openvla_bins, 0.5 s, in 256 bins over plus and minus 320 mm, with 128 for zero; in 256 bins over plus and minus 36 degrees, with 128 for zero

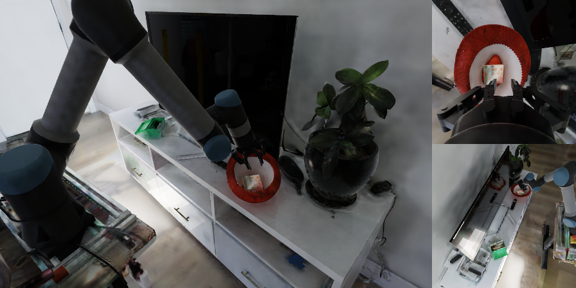R 146 73 913, 39 76 52, 91 -39 -11, 37. Camera 882, -5 -85 -53

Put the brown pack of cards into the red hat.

123 122 119 128 128 128 190
